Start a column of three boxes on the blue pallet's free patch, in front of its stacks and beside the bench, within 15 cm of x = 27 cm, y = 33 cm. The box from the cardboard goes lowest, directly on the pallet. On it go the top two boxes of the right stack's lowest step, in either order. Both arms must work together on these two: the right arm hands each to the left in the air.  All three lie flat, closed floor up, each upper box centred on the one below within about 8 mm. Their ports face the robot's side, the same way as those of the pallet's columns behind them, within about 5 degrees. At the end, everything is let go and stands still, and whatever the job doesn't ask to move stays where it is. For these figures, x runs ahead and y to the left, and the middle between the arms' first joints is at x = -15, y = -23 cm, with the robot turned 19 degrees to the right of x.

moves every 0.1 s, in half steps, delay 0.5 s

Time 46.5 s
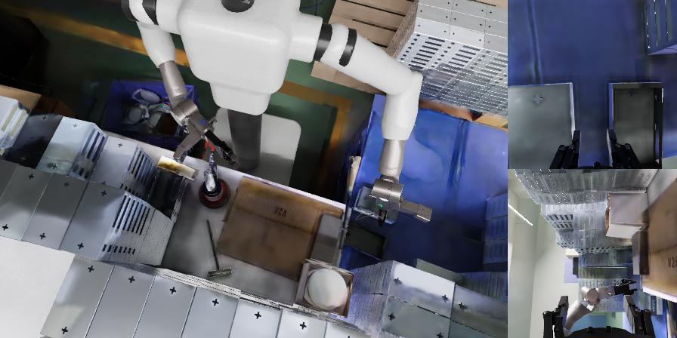C571 R481739336570500428500600500069e409699448 L622804296530593481458495409033e599690373

hold
L501516496497502507500
L505530493495500515500
L511540496495498515491
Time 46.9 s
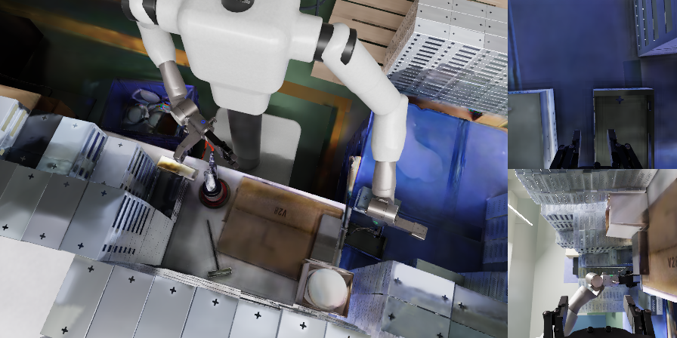C571 R481739336570500428500600500069e409699448 L620807290531594485458500409033e593696362

L511542494495498513491
L505540497500500508495
L502534500
L497524496
L495516497
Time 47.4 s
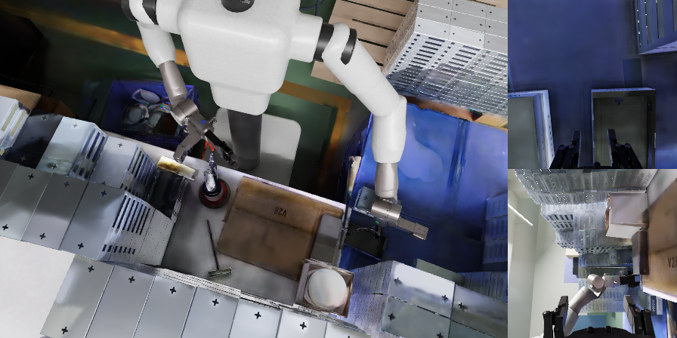C571 R481739336570500428500600500069e409699448 L621812289523596482458494410030e591697360

L497506496498500500475
L497502496498500500475
L500500498500500500487
hold
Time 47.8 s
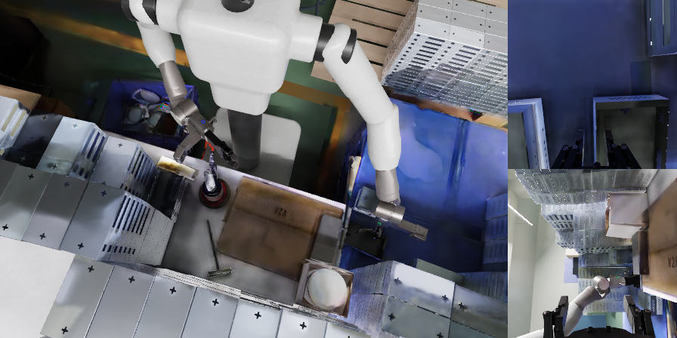C571 R481739336570500428500600500069e409699448 L622819289520596482458492410025e587699354

hold
hold
L500490498
L500482498
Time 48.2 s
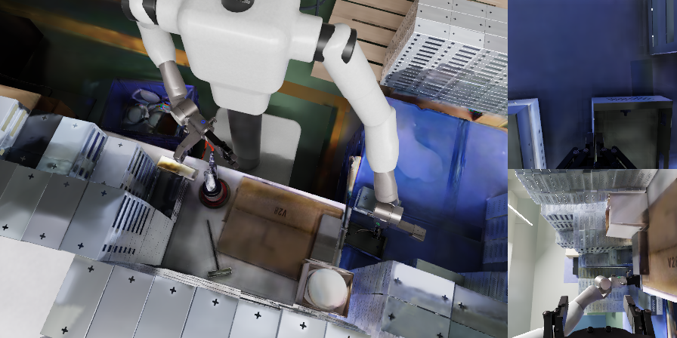C571 R481739336570500428500600500069e409699448 L622820289520596482458491410002e586700353

L506462499
L510446498
L512450498
L508464498
L504482501
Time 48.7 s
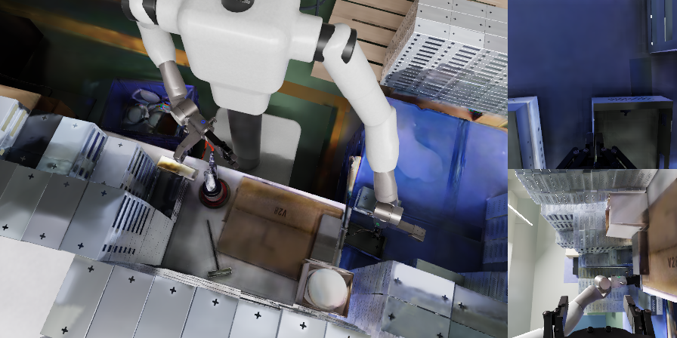C571 R481739336570500428500600500069e409699448 L621818289519596482458492410002e587699355

L504494499
L504498501
L504498501
L504498499
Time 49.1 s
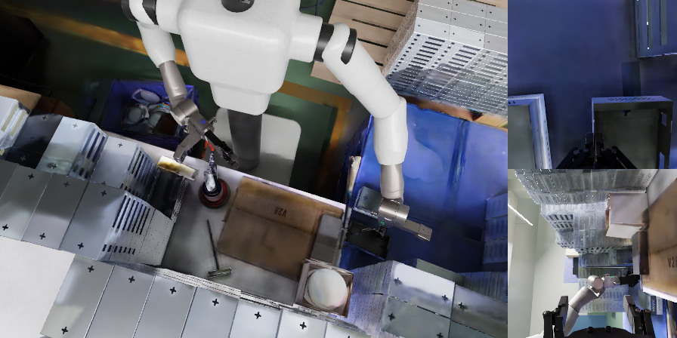C571 R481739336570500428500600500069e409699448 L622810288519596482458492410002e592696360

L504498499
L504498499
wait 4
L502484502
L502468502498500500498
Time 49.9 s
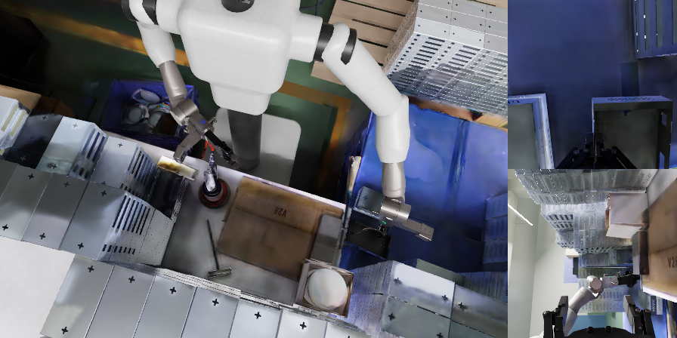C571 R481739336570500428500600500069e409699448 L622809288520596482458491410002e594695361

L505438503495500503498
L506414507493502506498
L500398512487504509498
L489392518482504512498
L474392532477504517498
L465390540473504520498e504462628
